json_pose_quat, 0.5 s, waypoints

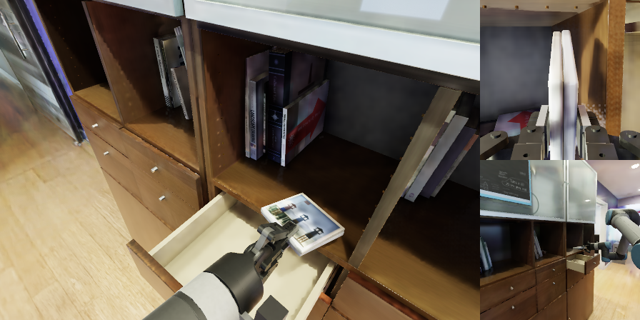R 701 -409 58, 98 -5 -20, -20 1 -98, 18. Camera 458 -510 430, 59 49 -64, 64 -77 0
{"arm": {"position": [0.701, -0.409, 0.058], "rotation": [0.436, -0.532, 0.563, -0.458], "gripper": 0.018}}

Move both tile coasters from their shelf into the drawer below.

{"arm": {"position": [0.662, -0.384, 0.067], "rotation": [0.478, -0.704, 0.427, -0.305], "gripper": 0.000}}
